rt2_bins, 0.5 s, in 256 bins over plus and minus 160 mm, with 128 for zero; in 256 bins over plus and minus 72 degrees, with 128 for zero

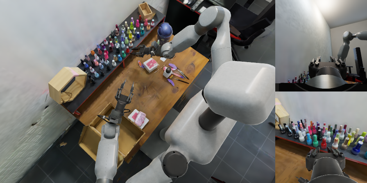R 624 -243 187, 80 31 -52, 37 -93 1, 37. L 409 24 447, 32 -92 22, -94 -34 -6, 44. Camera 172 245 1330, 18 -22 -96, -77 -63 0

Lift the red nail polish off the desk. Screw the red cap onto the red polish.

0 115 123 141 128 128 128 148 128 128 128 128 128 128 128
